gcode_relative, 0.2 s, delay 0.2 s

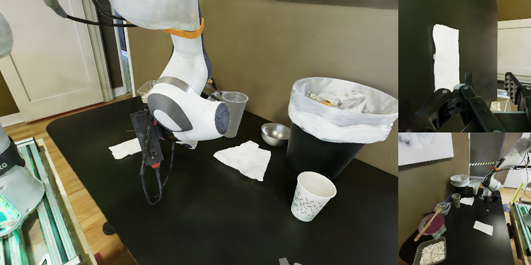R 352 66 114, -18 86 -47, 3 48 87, 45. Camera 106 -489 497, 57 62 -55, 76 -65 5

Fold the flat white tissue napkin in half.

G91 G1 X0.0 Y0.0 Z0.0 A0.0 B0.0 C0.0 S45.5
